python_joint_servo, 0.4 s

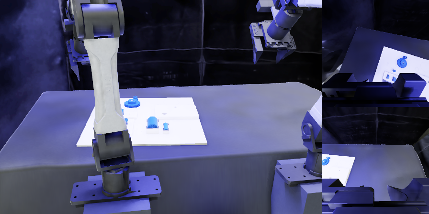R joints 0 73 71 -43 0 1, 330 -249 209, 70 0 -71, -1 -100 -1, 74. L joints 12 99 88 -44 0 0, 407 339 157, 56 12 -82, 21 -98 0, 43. Camera -576 231 441, 92 -13 -38, -14 -99 0
right.servo_j([-0.003, 1.274, 1.231, -0.748, -0.004, 0.012])
right.gripper.move(0.074)
left.servo_j([0.213, 1.731, 1.534, -0.768, -0.001, 0.003])
left.gripper.move(0.043)

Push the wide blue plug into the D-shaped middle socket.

left.servo_j([0.212, 1.739, 1.540, -0.762, -0.002, 0.001])
